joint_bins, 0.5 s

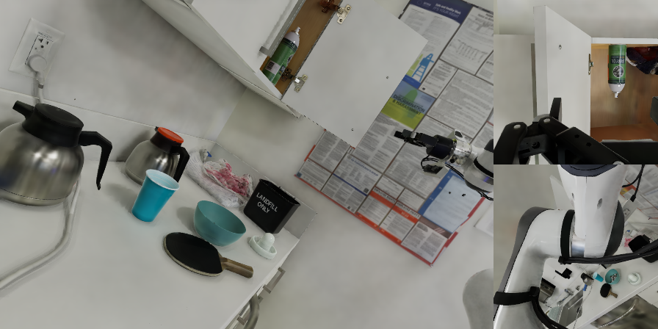R joints 70 -73 -71 -87 -8 120 -62, 559 -379 591, 79 58 -20, -59 81 0, 88. Camera 63 675 382, 70 -70 -15, -54 -66 52

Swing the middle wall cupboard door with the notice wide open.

130 124 131 128 122 127 132 253
